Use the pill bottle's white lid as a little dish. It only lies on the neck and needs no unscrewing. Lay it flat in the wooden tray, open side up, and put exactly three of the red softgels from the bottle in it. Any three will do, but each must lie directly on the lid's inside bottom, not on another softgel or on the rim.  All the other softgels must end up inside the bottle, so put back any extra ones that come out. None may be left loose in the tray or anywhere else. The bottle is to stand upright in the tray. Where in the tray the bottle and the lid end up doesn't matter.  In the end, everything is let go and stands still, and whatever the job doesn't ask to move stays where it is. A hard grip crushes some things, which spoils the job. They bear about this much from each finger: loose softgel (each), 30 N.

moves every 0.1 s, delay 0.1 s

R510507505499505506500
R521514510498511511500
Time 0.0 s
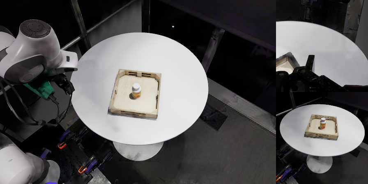C557 R421660362482597515420476555088e360595258

R532520515498516516500
R541523520497518519500
R534516519498514515500
R536515520497514515500
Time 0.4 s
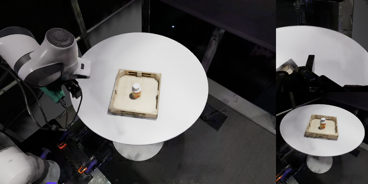C557 R426665363473595516429469563088e365591263

R536514522497515516500
R528509518498513513500
R532511518498514514500
R535512518498515515500
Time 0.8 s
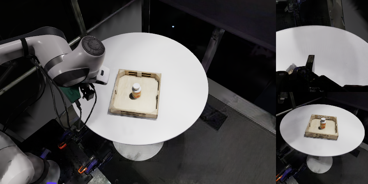C557 R436671367461590518443461573088e375585275

R528508515498513513500
R531510515498514514500
R533512517497515516500
R527508515498512514500
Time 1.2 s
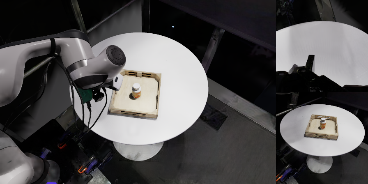C557 R444676371453586522458457579088e385583285

R531511515497513515500
R535513517497514516500
R529509515498512514500
R533511515498513515500
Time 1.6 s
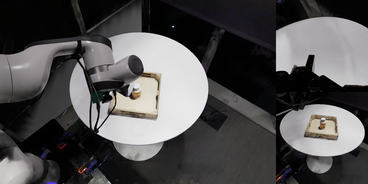C557 R454681374445579528477453585088e396584296

R535513517497514516500
R529508514498511514500
R533511515498512515500
R536513517498514516500
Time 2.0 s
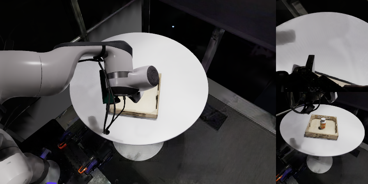C557 R462686378439571533493453588088e407587305

R530509515498512513500
R534512515498513515500
R536513517498514516500
R530508514498511514500
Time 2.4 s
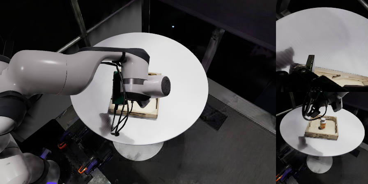C557 R470691381435564540511455589088e417593312

R534511514498512515500
R537513516498514516500
R531509514498511514500
R534512514498512515500
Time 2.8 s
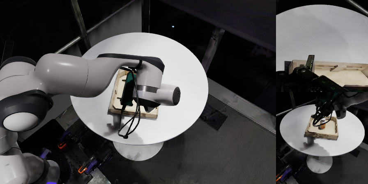C557 R478695384432557547526459587088e426599317

R537513516498513516500
R531509515499511513500
R534511515499512515500
R536513517499513516500
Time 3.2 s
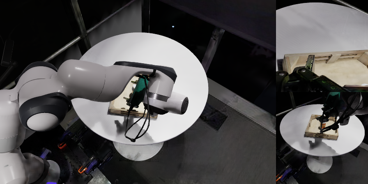C557 R488701388432548555543466583088e436608321

R530508515499511514500
R533511515499512515500
R536512516499513516500
R530507514500511514500
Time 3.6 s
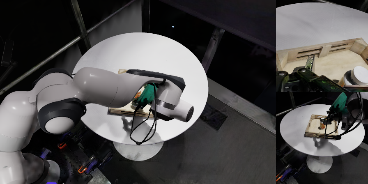C557 R497706391434541563558474578088e444616322

R533511514500512515500
R533511515500512516500
R528508514500510514500
R520511514500510513500
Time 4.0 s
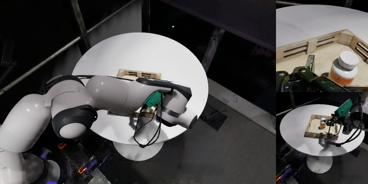C557 R505711394438534570570484570088e450625321

R513511515500509512500
R508510515500509512500
R506507514500508509500
R505506512500507507500
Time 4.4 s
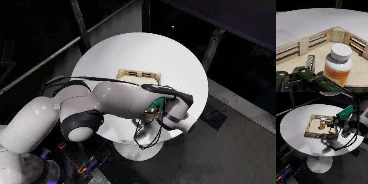C557 R508716397440528575577493564088e453631321

R504504510500506506500
R502502508500506505500
R501502508501506505500
R499503507501506505500
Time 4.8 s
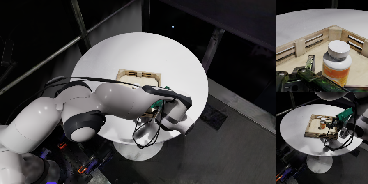C557 R508719400442526577579496561088e454633322

R498503507501506505500
R499502506500505505500
R500499505500504504500
R502497504500504503500
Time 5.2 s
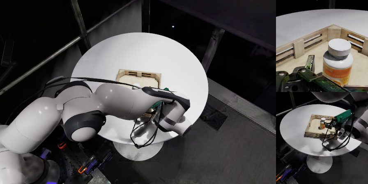C557 R507721400443524578581499559088e454633322

R503495504501504502500
R503495504501503502500
R501495503501502502500
R501496501
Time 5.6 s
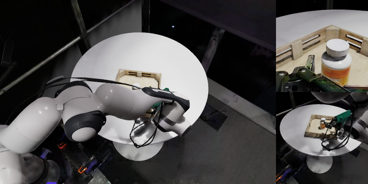C557 R507721401444524579582500558088e454633322

R501497500
R500498500
hold
hold
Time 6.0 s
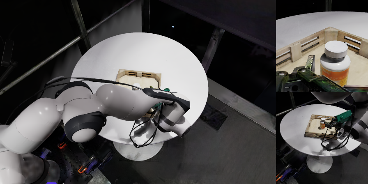C557 R508721401445522580582501557088e454633322

hold
hold
hold
hold
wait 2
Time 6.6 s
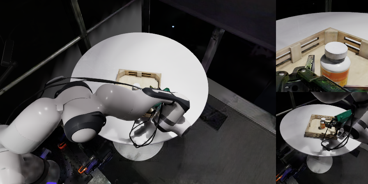C557 R508720402445522580582500557088e454633322

hold
hold
R491503506500500499483
R483505512500500499483
R482505512500500499484
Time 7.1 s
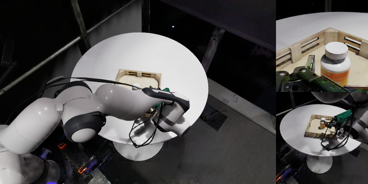C557 R507721402445522580583501556079e454632322

R481506515
R484505514
R487505512
R491504509
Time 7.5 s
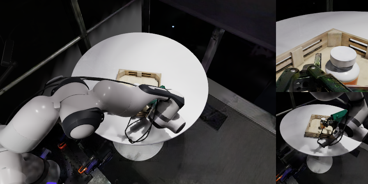C557 R502722407444522580583503556071e452631324

R493504507
R495503506
R495503507502500497500
R495503508502500497500
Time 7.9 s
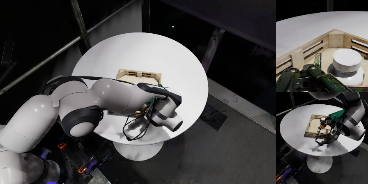C557 R499723409445523580583503556071e451630325

R494504508502500497500
R495503507502500497500
R497503505502500497500
R498501503502500497500
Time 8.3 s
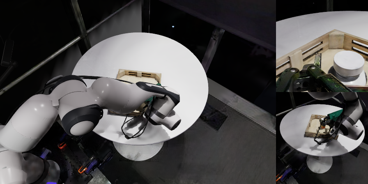C557 R498724411445523580583503556071e451630326

R500500501502500497500
R500500500502500497500
R500500500502500497500
R500500500502499497500
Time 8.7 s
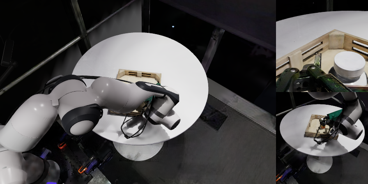C557 R497724411445523580583503556071e450630326

hold
hold
hold
hold
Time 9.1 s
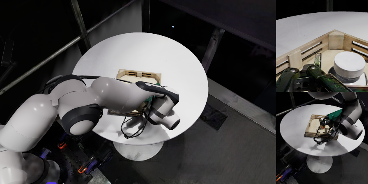C557 R497724412445523580583500556071e450630326

hold
hold
hold
R501501500500500501460
R501500500500500501460
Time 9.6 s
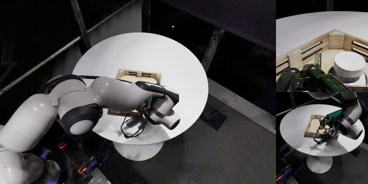C557 R497724412445523580582500557070e450630326

R500500500500500501460
R500500500500500501460
R500500500500500501461
R500500500500500501461
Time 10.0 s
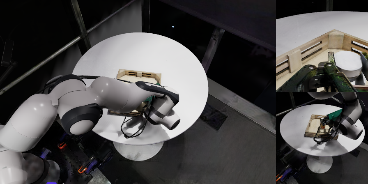C557 R498724412445523580583500556039e450630326

R500501500500500501461
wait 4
R500493500
R500485500499500500490
R500484501493500496490
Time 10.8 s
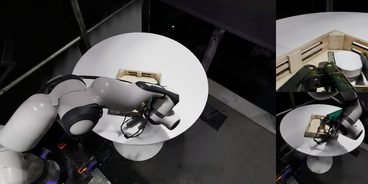C557 R497724411445522581583500556039e450630326

R499484502488500492490
R496484504482500488490
R492485504477500485490
R489486503475500483490
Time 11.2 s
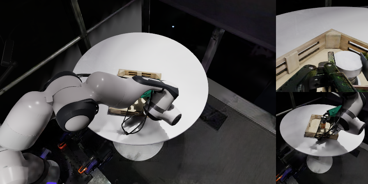C557 R499721413447532578583500556039e446625328

R488486501475500483490
R489490499476500483490
R491494497476500483490
R493499495476500483490
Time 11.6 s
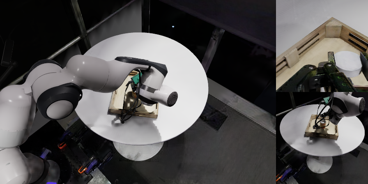C557 R497717416454557568583500556039e435614332

R494502495476500483490
R495503496476500483490
R496504497476500483490
R497503497477500482490
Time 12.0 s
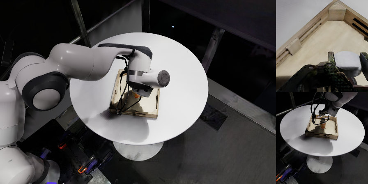C557 R495719417464577552583501556039e426609335

R498502498477500482490
R499501498477500482490
R499500499478500482490
R500499499478500482490
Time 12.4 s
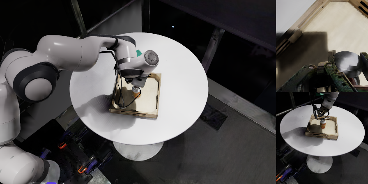C557 R493721418477592532583502556039e418607339

R502499500478499482490
R503500501478499482490
R505502503478499482490
R509505505478499481490
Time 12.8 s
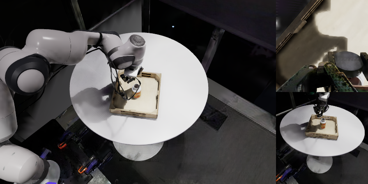C557 R490721417490599510583503556039e410608344

R511507507478499481490
R512510506477498481490
R512511505476498481490
R513512504476498481490
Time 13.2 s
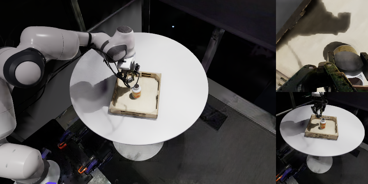C557 R490724417506599489583502555039e404612351

R514513504476498481490
R515515504476498481490
R516515503476498481490
R516517504477498481490
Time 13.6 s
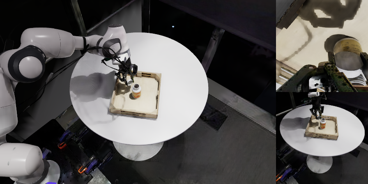C557 R489729417520592467584502555039e399622359

R515518505478498481490
R514520507483498485490
R513519508487497488490
R513515508491497491490
